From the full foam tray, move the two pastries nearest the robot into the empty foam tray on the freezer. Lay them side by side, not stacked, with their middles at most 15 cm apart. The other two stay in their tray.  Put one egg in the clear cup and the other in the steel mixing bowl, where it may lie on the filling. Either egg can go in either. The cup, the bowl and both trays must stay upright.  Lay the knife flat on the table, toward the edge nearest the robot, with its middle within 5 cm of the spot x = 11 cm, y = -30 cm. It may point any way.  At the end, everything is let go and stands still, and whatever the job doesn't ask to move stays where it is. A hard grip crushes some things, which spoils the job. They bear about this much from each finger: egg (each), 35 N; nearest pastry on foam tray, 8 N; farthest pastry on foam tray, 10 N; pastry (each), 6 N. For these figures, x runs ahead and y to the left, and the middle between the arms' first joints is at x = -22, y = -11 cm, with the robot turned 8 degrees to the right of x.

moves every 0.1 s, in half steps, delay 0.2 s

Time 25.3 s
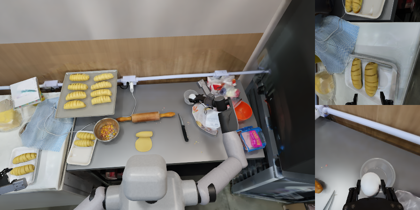C558 R561764438457572555580503560048e604739323 L313750297483578560521562425055e389725220

R497480520
R504492503
hold
hold
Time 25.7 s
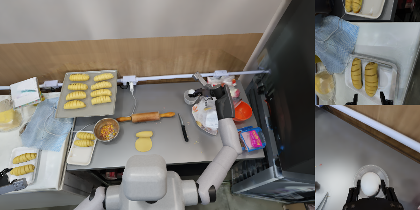C558 R560762443460577550578500563048e596729334 L313750297483578560521562425055e389725220

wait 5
R496522510489500492500
R493544517480500485500
R485544518480500485500
R488536514486500488500
R492532509491500492500
